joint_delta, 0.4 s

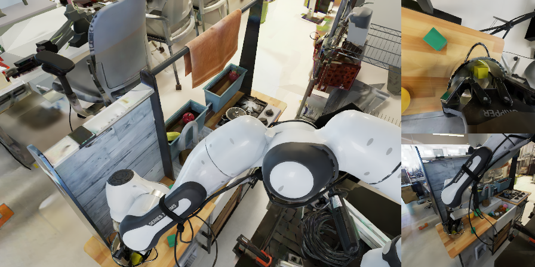R joints 8 76 24 -69 -13 139 11, 616 356 24, -15 24 -96, -21 94 27, 43. Camera 272 441 933, 41 -53 -74, -79 -61 0

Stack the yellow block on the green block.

R498495499493504502502457
